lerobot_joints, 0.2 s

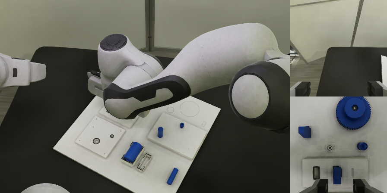R joints 13 52 33 -92 -37 134 132, 516 199 55, 1 0 -100, -42 -91 0, 32. L joints 95 36 -58 -125 119 185 -24, 518 482 209, 71 0 -71, -1 -100 0, 76. Camera -125 64 955, 61 5 -79, 9 -100 0
{"right_j1.pos": 12.8, "right_j2.pos": 52.3, "right_j3.pos": 32.8, "right_j4.pos": -92.3, "right_j5.pos": -36.9, "right_j6.pos": 133.9, "right_j7.pos": 131.8, "right_grip.pos": 41, "left_j1.pos": 94.8, "left_j2.pos": 35.7, "left_j3.pos": -57.7, "left_j4.pos": -125.5, "left_j5.pos": 119.3, "left_j6.pos": 184.9, "left_j7.pos": -24.2, "left_grip.pos": 97}

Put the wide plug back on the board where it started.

{"right_j1.pos": 13.6, "right_j2.pos": 54.9, "right_j3.pos": 32.4, "right_j4.pos": -89.5, "right_j5.pos": -36.9, "right_j6.pos": 133.3, "right_j7.pos": 130.7, "right_grip.pos": 43, "left_j1.pos": 94.8, "left_j2.pos": 35.7, "left_j3.pos": -57.7, "left_j4.pos": -125.5, "left_j5.pos": 119.3, "left_j6.pos": 184.9, "left_j7.pos": -24.2, "left_grip.pos": 100}
